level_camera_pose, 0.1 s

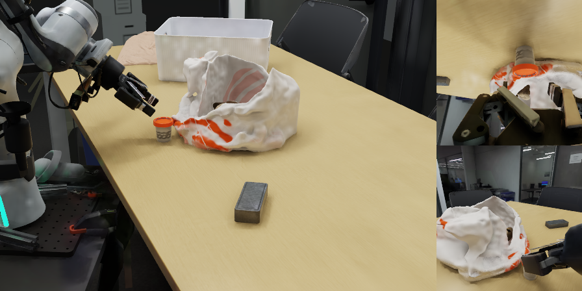R -163 502 1380, 77 64 -1, 1 1 100, 71. Camera 591, 0 40 92, 100 0 0
R459626595577564499501501600071

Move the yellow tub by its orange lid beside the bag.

R460626595577564498502500600072
